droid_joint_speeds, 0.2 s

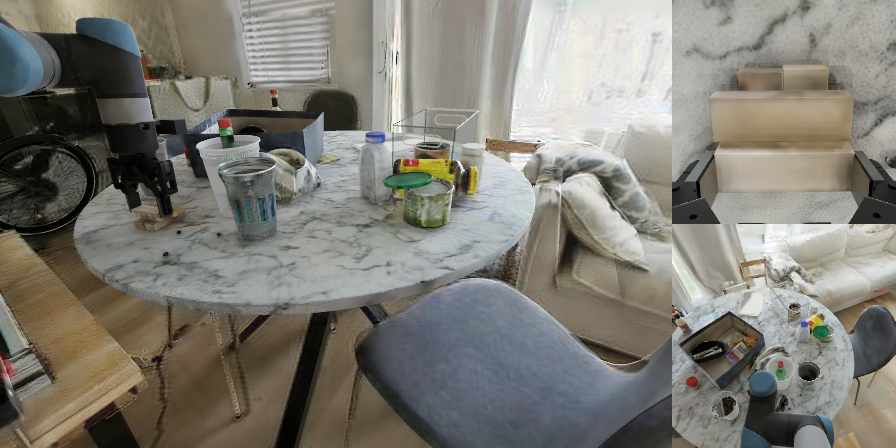R joints -205 -91 147 -143 -94 -40, 315 -18 35, -9 -3 -100, 27 -96 1, 71. Camera 105 -648 273, 68 57 -46, 62 -78 -5

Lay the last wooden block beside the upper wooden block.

[0.00, -0.01, 0.00, 0.01, 0.00, 0.00, 0.63]
